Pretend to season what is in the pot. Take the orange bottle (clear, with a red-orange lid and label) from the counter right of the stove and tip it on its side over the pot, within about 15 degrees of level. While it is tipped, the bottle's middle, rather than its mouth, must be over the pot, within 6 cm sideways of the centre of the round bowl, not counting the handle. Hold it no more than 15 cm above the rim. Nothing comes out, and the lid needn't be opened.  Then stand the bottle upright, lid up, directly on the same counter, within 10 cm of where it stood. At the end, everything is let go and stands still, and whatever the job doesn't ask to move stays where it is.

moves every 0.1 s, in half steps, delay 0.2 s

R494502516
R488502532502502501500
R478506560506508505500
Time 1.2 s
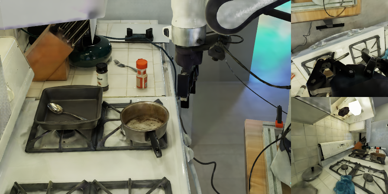C533 R533663489505599489472491405089e647568493

R468508586511514509500
R466508589511516509500
R465510594515522510500
R463512595518528513500
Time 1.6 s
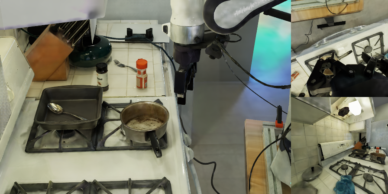C533 R531663495502600491468492405089e646568493

R465512591518528513500
R465514594520530514500
R465516596521532515500
R468514593521530515500
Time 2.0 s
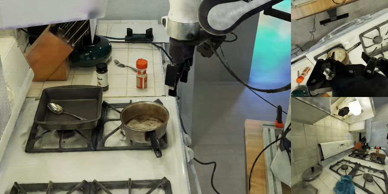C533 R526664508496600499458497410089e643567491

R468516593522530514500
R466516595524530515500
R467516590522530514500
R466518592522530514500
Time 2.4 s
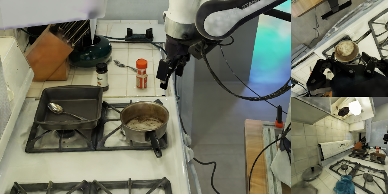C533 R521666521489599509445502417089e640566489

R465520594521532515500
R466518589520530514500
R466520592521530515500
R465520594521530515500
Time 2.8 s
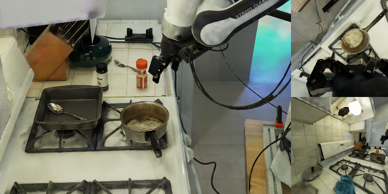C533 R517668533484596522433506426089e635565488

R464518588520528514500
R463520589520530514500
R459520594521530515500
R457518590518528516500
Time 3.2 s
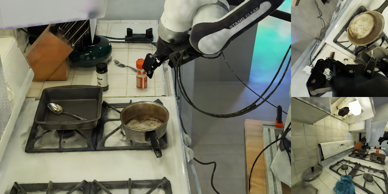C533 R513671546482592534422508438089e627564488

R453522592518528516500
R452524593518530516500
R453522589517528517500
R452526590517528517500
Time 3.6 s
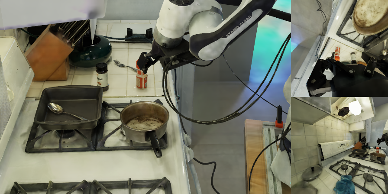C533 R510674558482587547413508451089e618564490

R449528593516530519500
R451528587516528519500
R455530583514524515500
R462530575512522510500
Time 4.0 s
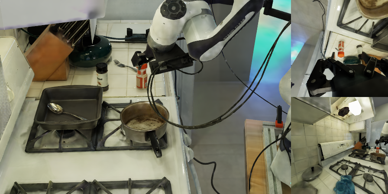C533 R505678572482579558406504466089e608565499

R467526566509518508500
R469520558508514507500
R476516550508512507500
R482510540507508504500
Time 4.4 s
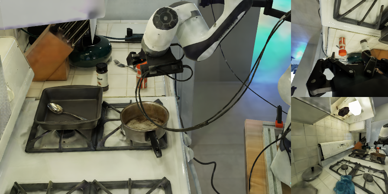C533 R502682579484576563404501473089e602566507

R486508535506506502500
R488506532504504501500
R491506532
R491508532
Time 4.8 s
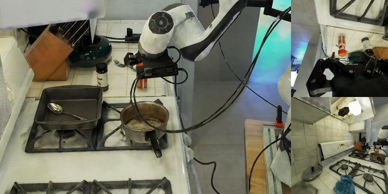C533 R499685583484574565403500476089e598568511

R493510533
R494508532
R495504527
R496500523
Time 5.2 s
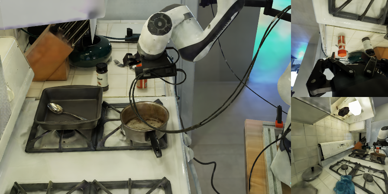C533 R499686585484574565403500477089e597569514

R496498520
R497496519
R497498516
R498500511
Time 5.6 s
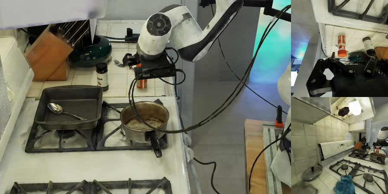C533 R498687586484574565403500477089e596569515

R500500506
hold
hold
hold
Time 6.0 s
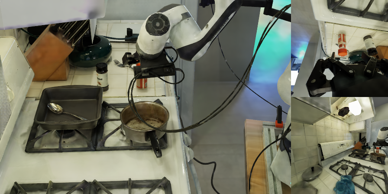C533 R498687588485573566402500478089e596569516

hold
R502510510
R503522521
R504546538
R502566549
R498570548
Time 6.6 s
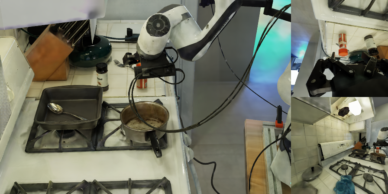C533 R499688590485573567403500478089e595570517

R492574546
R485568539
R481560534
R482552527
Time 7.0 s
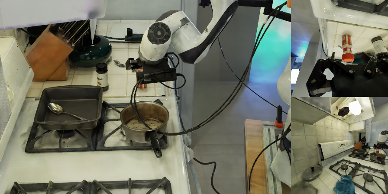C533 R500697597486572568402502479089e591574524

R484538518
R485532514
R485524511
R487522510
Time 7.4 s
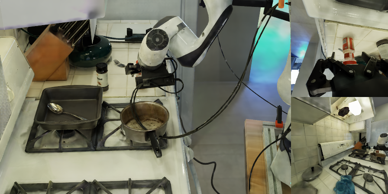C533 R500704602487573567402502479089e587578530

R488520508
R489520507
R489516504
R490514502
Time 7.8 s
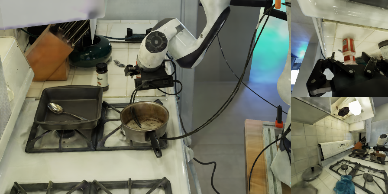C533 R499707604486572568402501479089e586580532

R489514504
R492512501
R493508499
R493506496
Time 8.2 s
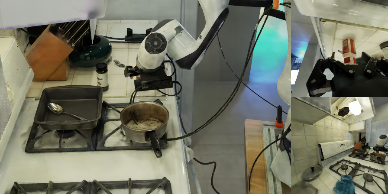C533 R498708606486572568402501479089e585581534

R492504493
R492502493497500503460
R492504493497498503460
R492504493497498503460
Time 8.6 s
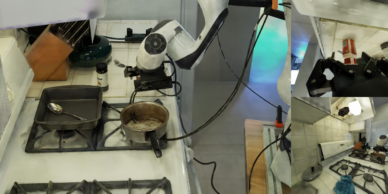C533 R498709606487573568402501479087e585582534

R495502493497498500460
R497502497497500500460
R498500499500500500460
R498500499500500500460
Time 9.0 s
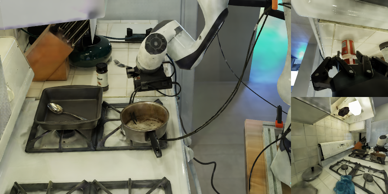C533 R498709606485573567402500478054e585582535

R500500497500500500460
R500500497500500500460
R500500497500500500460
hold
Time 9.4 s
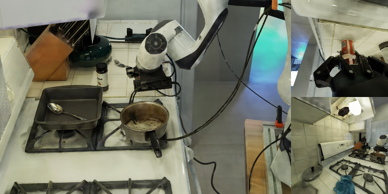C533 R497709606485573567402500478044e584582534

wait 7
R501484498
R503466497
R505428488499502492490
R507390480500500484490
R512362449503498469490
R520346425509498455490
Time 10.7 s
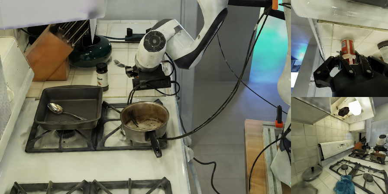C533 R496707604486575565402500479044e585581533

R534370405509498450490
R540398398509498450490
R545424401506498450490
R548444410505498451490
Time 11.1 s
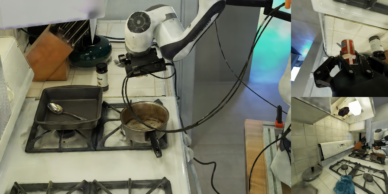C533 R494687592499575566404518479044e588574521

R546454413505500451490
R540458419505500454490
R535460416503500453490
R527462416505500451490
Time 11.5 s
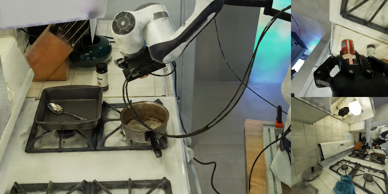C533 R498682578515573567410538479044e588572514

R522466424504500456490
R518474421502500454490
R516480419500502450490
R513482432499502455490
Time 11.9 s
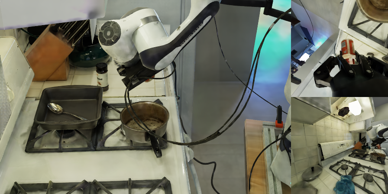C533 R501679566526568569418553479044e586572511

R510484427499502452490
R511486423500502448490
R509486440501504456490
R509488434501504453490
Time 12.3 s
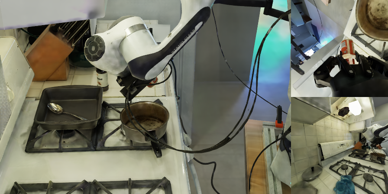C533 R503678554538560570430569479044e579576510

R510486430499504449490
R509484447500506457490
R507484446499506455490
R507484448499506455490
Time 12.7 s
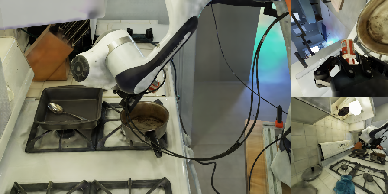C533 R504678543550549571448583480044e569582508

R508482457500506457490
R507484458500506457490
R507482464500506460490
R505480470500506463490
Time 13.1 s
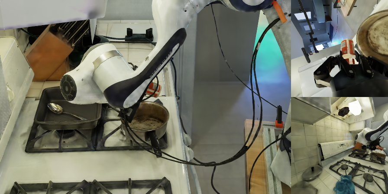C533 R504678536557540572461590481044e562588507

R505478475500506466490
R504478483501506474490
R505476485501506472490
R506474487502506470490
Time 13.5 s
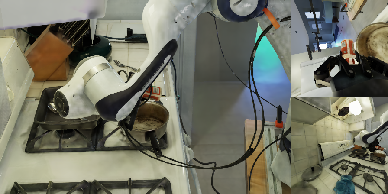C533 R505679531562531572475595481044e556594505

R505474485503506466490
R503476487502506470490
R501476490502504473490
R500474494502504473490
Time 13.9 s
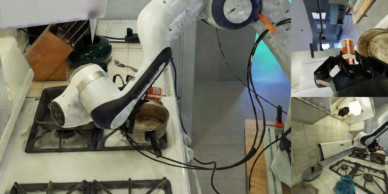C533 R506679528566523571487597481044e552599503

R499472502503504479490
R499472504503504484490
R498472506503504490490
R499470507502504491490
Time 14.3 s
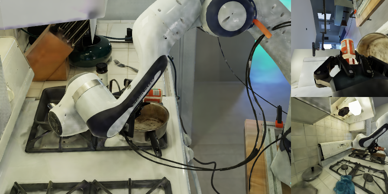C533 R506679527568518571494598481044e550603501

R500468506502502491490
R500468506502502491490
R500474503504502493490
R500484503
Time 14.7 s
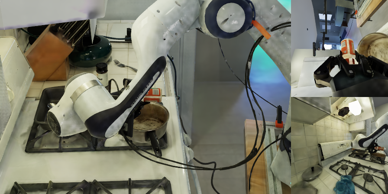C533 R506678528569517571495598481044e550603501

R500494500
hold
hold
hold
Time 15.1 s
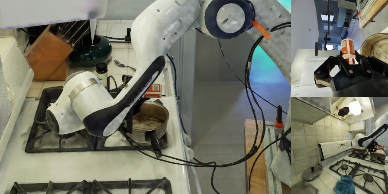C533 R506675528570514570498598482044e549604501

hold
hold
hold
hold
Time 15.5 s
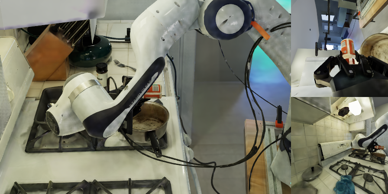C533 R505676528570514570498598483044e550604501

R500498503499500507490
R500500503500500513490
R500500513499500526490
R500502521499500538490
R500502537495500551490
R508500549493500557490
R516500561492500562490
R521500565494500563490
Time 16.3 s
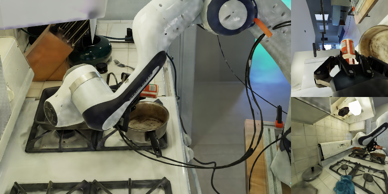C533 R502676532566526571480596483044e553599503

R525502569494500563490
R527504570495500561490
R527506576495500561490
R526508580496500563490
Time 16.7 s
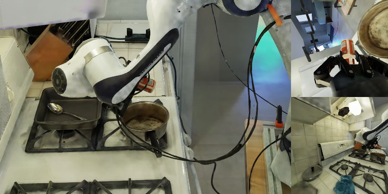C533 R500676543555545570453586481044e563587508

R525508585496500563490
R524508589496500560490
R525506563498498546490
R522508564499498544490
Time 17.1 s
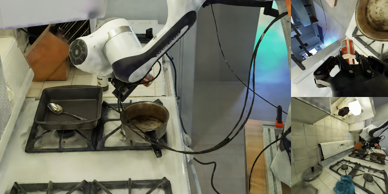C533 R499676557541561568431569480044e575578510

R516514564499498547490
R514514557499498541490
R515518565498498543490
R513520571499498544490
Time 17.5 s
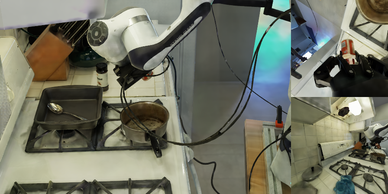C533 R499677567530567568420557479044e583574511

R511520564498498543490
R512526566498500543490
R511532567496500544490
R508532562496500544490
